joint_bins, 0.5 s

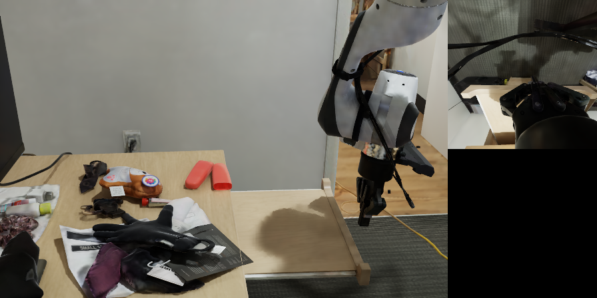R joints -30 50 -15 -121 71 163 -116, 308 -396 -60, 10 2 -100, -13 99 1, 0. Camera 559 686 605, 5 -91 -42, -100 -6 0

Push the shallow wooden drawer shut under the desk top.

85 130 170 148 202 120 43 1
